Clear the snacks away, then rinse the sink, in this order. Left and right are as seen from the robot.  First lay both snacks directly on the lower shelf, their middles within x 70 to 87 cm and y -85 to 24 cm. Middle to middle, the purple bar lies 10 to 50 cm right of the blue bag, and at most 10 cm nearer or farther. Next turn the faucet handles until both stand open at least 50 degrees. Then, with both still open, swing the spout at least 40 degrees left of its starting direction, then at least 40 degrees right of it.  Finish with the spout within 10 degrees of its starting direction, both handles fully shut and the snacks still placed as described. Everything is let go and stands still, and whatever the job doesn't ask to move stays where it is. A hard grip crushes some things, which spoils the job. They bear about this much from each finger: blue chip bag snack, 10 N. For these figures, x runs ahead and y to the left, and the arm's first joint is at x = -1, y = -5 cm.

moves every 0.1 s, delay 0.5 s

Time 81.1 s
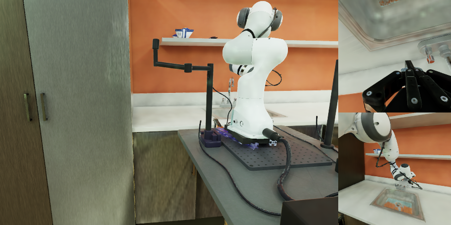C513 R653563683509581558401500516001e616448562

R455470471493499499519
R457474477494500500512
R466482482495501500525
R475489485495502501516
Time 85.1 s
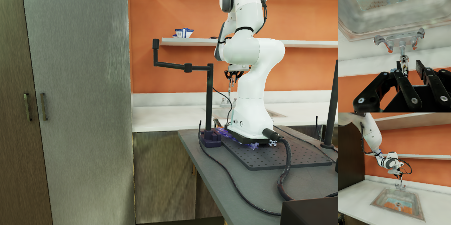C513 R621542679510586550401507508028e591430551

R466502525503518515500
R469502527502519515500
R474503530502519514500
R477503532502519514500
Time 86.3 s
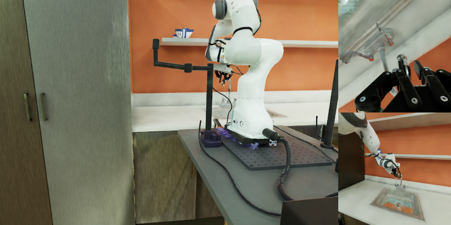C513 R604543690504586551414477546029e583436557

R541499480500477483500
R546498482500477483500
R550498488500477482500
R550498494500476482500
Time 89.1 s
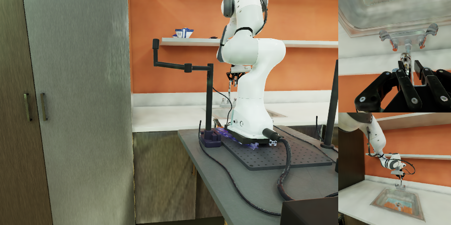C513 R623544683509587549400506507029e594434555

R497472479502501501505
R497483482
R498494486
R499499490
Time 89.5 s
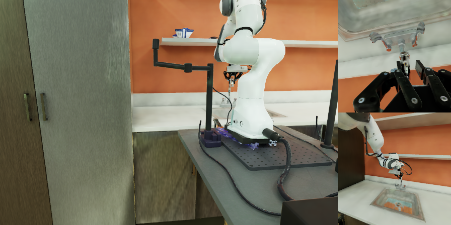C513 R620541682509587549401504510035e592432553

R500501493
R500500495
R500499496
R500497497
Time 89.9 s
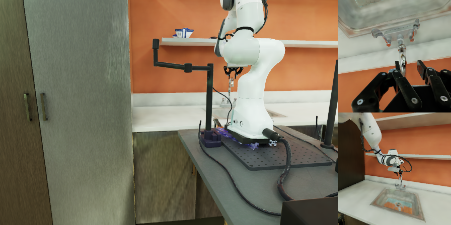C513 R619534679508586551401503511040e591428548

R500497498
R500498499
hold
hold
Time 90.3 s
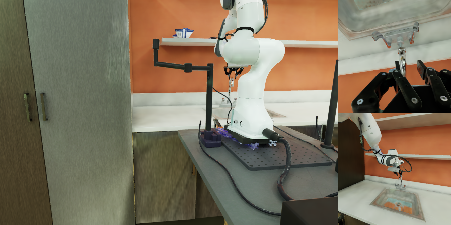C513 R619534677508586550401503511040e591427547

hold
R501501502
R501501502
R501501502
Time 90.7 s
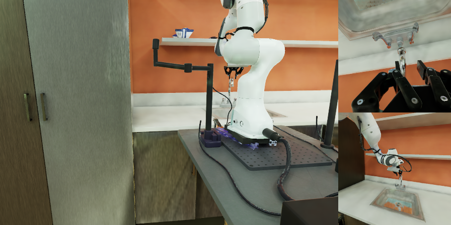C513 R619534676508586551401503512040e591426546

R501501502
R501501502
R499515500502501500486
R498530497504501500486
R496538496504501500489
R495547495505501501485
R496550496506502501487
R498545496506502501488
R499546498505501501488
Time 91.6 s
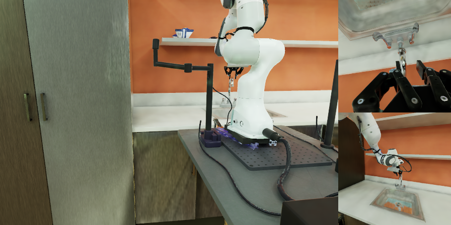C513 R619535676509585552401503512027e591427547

R499547500505501502490
R499539502505501502492
R499541508504501502500
R498542513503500501500
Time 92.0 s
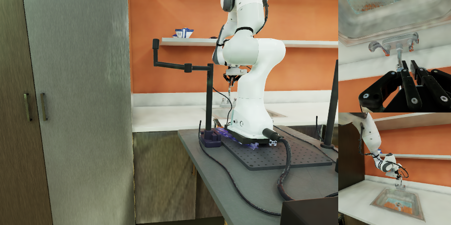C513 R617547674510583555401502514013e593430551

R497543520
R497544526502499501490
R499533525
R501521521
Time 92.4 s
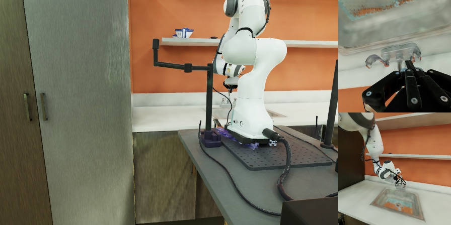C513 R616561672510580559401501515002e598438558

R489509517502498502500
R476502514502496502500
R465498514502495502500
R460497514501494502500
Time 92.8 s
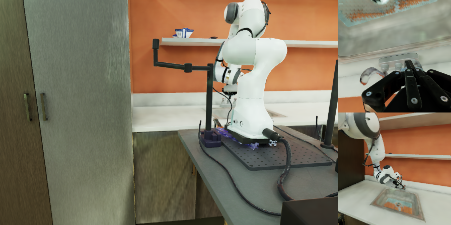C513 R615573674510580559401502514000e600445564

R458496518501494502500
R458495521501494502500
R463496525501495502500
R470498526500496502500
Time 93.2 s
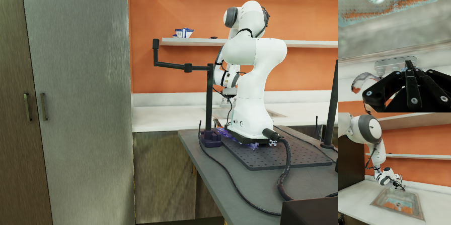C513 R612575676508580560401502512000e600448567

R478501525499497502500
R487503520
R492504520
R494505519
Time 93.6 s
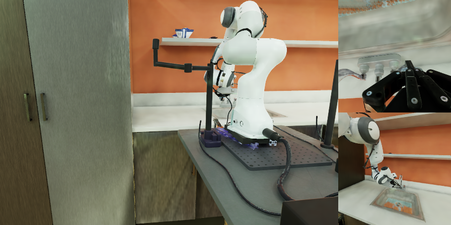C513 R599573680504579562400501504000e595449567

R494505519498500502500
R493504519
R495505516
R496505515
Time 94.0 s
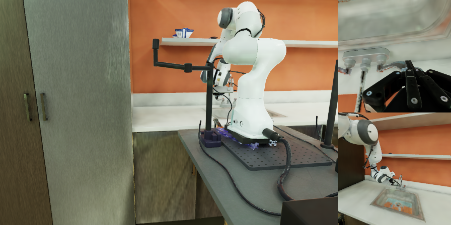C513 R593571684502578562400501501000e592450568

R496505515
R497505514499502502500
R497505514499502502500
R498505513499502503500
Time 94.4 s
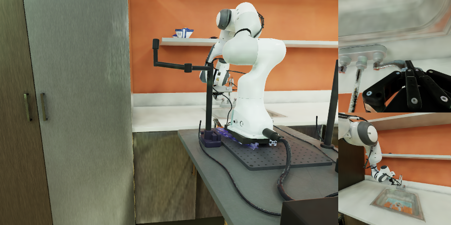C513 R591571687501578562400502499000e591451569

R498505512498502503500
R499505510498502503500
R499505509498502503500
R500505508498502503500
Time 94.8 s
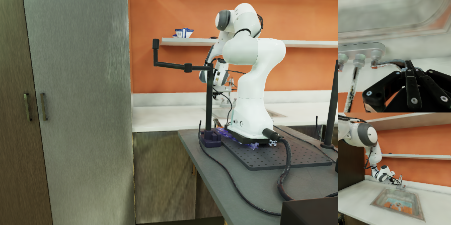C513 R591571689501578562400503499000e590452569

R500505507498502503500
R500505506499502502500
R499503506
R499502506
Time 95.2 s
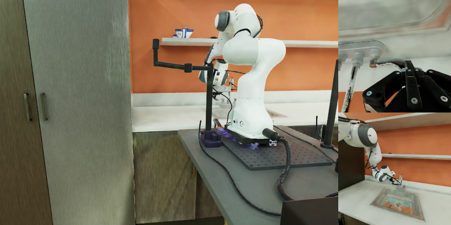C513 R590571690501578562400502498000e589452570

R498501506
R498500506
R497499506
R497499506
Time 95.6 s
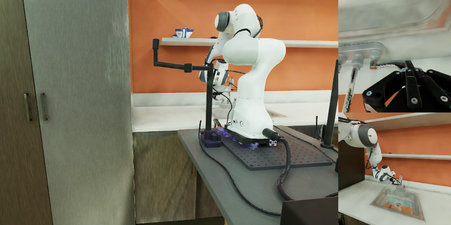C513 R591572690500579561400501499000e590453570

R497499506
R497499506
R497499506
R497499506
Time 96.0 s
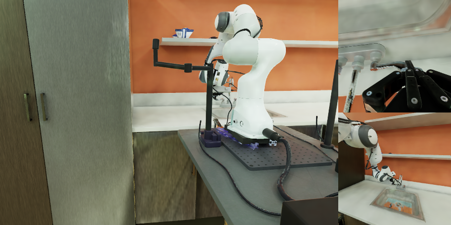C513 R591573690501580561400501500000e590453570

R506498494501502501500
R516498482501503501500
R521498475501504500500
R531499466501505500500
R536498459500505500500
R532495459500505501500
R536492462500505501500
R538489466500505500500
R535489470500504500500
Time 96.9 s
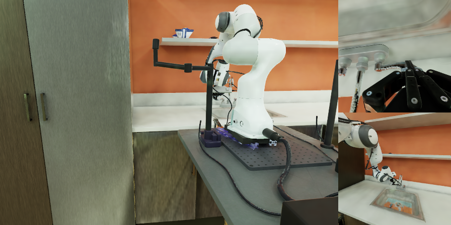C513 R594573689502579561400500503000e591453570

R537491476500504500500
R539493480500505500500
R531493483500504501500
R533496488500504500500
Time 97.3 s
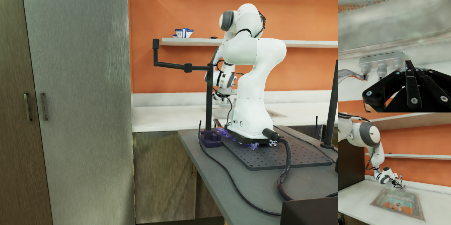C513 R606575683506579561401500510000e596452569

R536497494500504500500
R539500500500505500500
R541503506500505500500
R541505509499504501500
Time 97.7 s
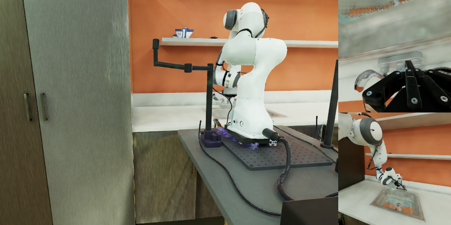C513 R620575680511579560402500518000e602451568

R540505511499504501500
R539503514499504501500
R539501516500503500500
R536499521500503500500
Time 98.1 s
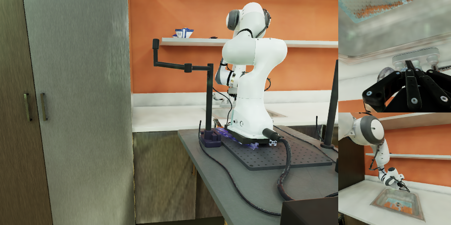C513 R631574681515579560403500524000e605452568

R534499523
R526500518
R521500518
R517501517
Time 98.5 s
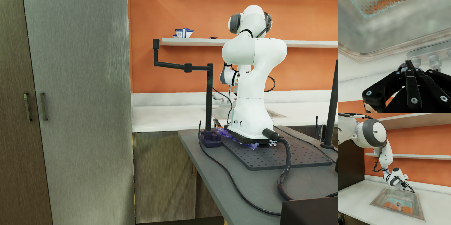C513 R642574685517579559404500528000e608455569

R515501516
R514501514499501500500
R511501509
R509501507
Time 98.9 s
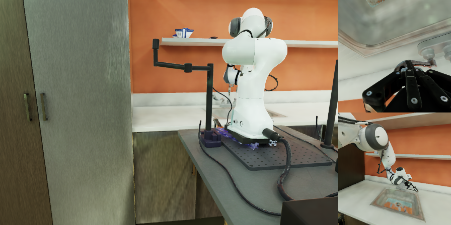C513 R649573691518579559405500530000e609459571

R507501506
R507501506
R507502506
R506502505
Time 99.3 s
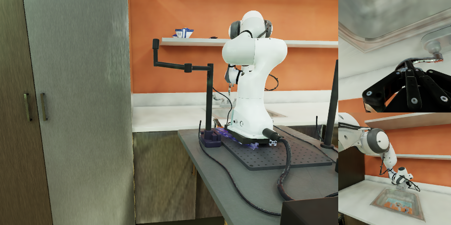C513 R652573696518579559405499531000e610463572

R506502504
R505502504
R505502504
R505502504
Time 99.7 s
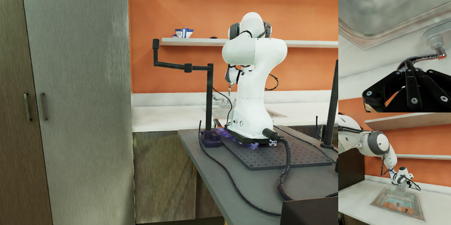C513 R653572700518579559405499531000e609465573

R505502504
R505502504
R505502504
R505502504
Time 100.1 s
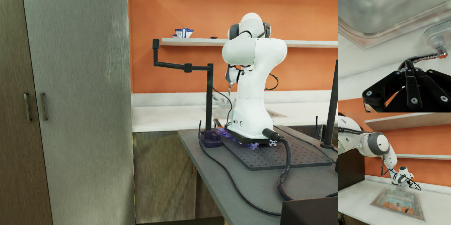C513 R653572700518580558405499531000e609465573

R505502504
R505502504
R505502504
R505502504
R505502504
R505502504
R505502504
R503497490
R502492476
R502490471
R498483458500500499514
R492477449499500500509
R490476449498499501507
R483470444497498501510
R479465440496497501513
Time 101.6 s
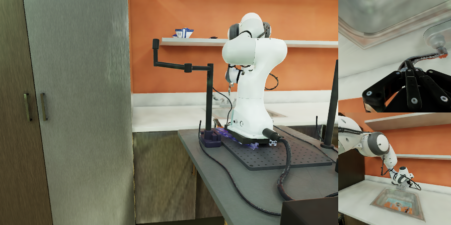C513 R654572699519579558405500532000e609464573

R475461436496497501525
R473458433495497501515
R471454434495496500536
R469452436494496500527
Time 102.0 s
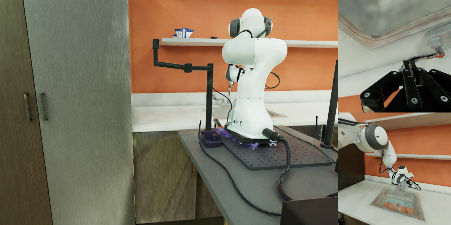C513 R653567692520579558406499533011e608456569

R468450442493495501540
R468449446492495501540
R477463455494496501536
R486479462495498501527
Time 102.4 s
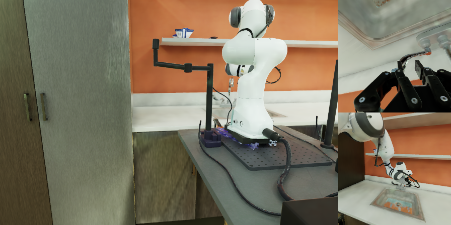C513 R648558683519580557406499533034e606445562

R493495467496499500517
R498504472496499500507
R498506476497499499500
R498504479497499499500
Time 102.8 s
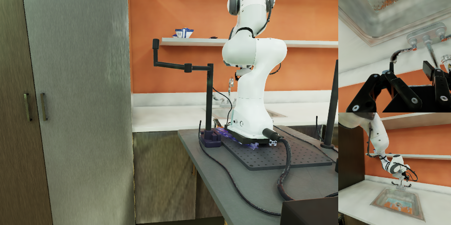C513 R641543675516582555404499529066e601432552

R498501482
R498500486
R497499491
R498500496
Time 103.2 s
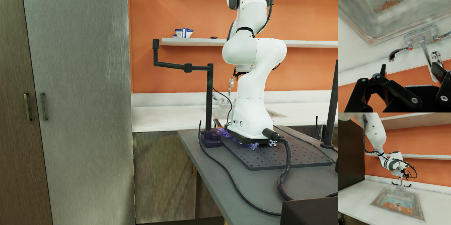C513 R638539671515583554404499529088e599428547

hold
R500501502
R501502503
R501501503
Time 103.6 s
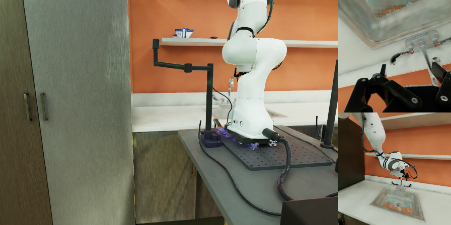C513 R638540667515584552404500528088e599426545

R501501503
R501501503
R501501503
R501501503
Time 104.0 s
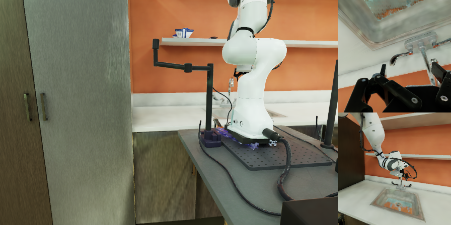C513 R638540665515584552404500528088e598425544

R501501503
R501501503
R501501503
R501501503
R501501503
R501501502
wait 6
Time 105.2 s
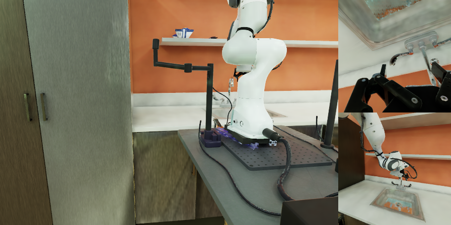C513 R638540666515584552404500528088e599426544

done
